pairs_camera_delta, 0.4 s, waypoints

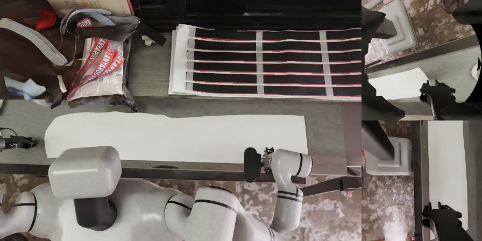R 295 139 1099, 6 11 99, 3 -99 11, 28. L -542 75 1159, 32 -1 95, -91 -28 31, 27. Camera 1147, -6 -28 -96

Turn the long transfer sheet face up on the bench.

R: position x=+0 y=+0 z=+0 rotation rx=+0.0 ry=-0.1 rz=+0.0 grip=-1 | L: position x=+36 y=+19 z=-14 rotation rx=+10.0 ry=+6.4 rz=+25.5 grip=+1
